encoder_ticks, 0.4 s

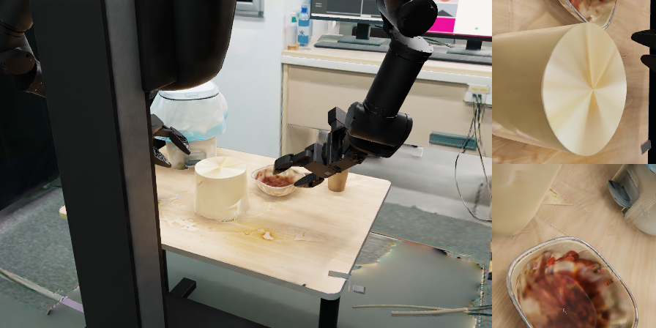R joints -67 -46 142 -82 -101 -22 26, 313 -145 94, 18 76 -62, 58 -60 -56, 74. L joints 11 36 -18 -82 -4 -18 -62, 248 139 114, 0 -81 -58, -100 0 0, 92. Camera -789 -568 680, 82 40 -42, 44 -90 0
1289,1526,3669,1111,899,1797,2340,74,2172,2462,1848,1112,1997,1840,1348,92

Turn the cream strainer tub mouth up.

1301,1541,3709,1144,1075,1677,2316,82,2172,2462,1848,1112,1997,1840,1348,92
